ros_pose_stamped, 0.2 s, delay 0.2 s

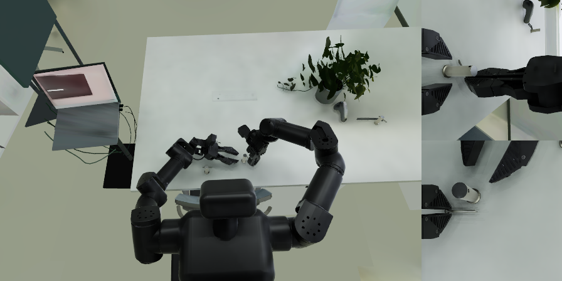R 430 -196 27, -2 -1 -100, 49 -87 0, 6. L 461 -106 37, -9 -90 -42, -100 10 0, 38. Camera -134 39 1266, 50 -1 -87, -4 -100 -1
right_pose: {position: {x: 0.4300, y: -0.1955, z: 0.0272}, orientation: {x: 0.967, y: 0.253, z: -0.014, w: 0.004}}
right_gripper: {position: 0.0065}
left_pose: {position: {x: 0.4613, y: -0.1059, z: 0.0369}, orientation: {x: 0.565, y: -0.625, z: 0.362, w: 0.397}}
left_gripper: {position: 0.0376}

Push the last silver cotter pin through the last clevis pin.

right_pose: {position: {x: 0.4301, y: -0.1940, z: 0.0146}, orientation: {x: 0.967, y: 0.253, z: -0.015, w: 0.003}}
right_gripper: {position: 0.0000}
left_pose: {position: {x: 0.4622, y: -0.1033, z: 0.0370}, orientation: {x: 0.566, y: -0.625, z: 0.362, w: 0.397}}
left_gripper: {position: 0.0382}
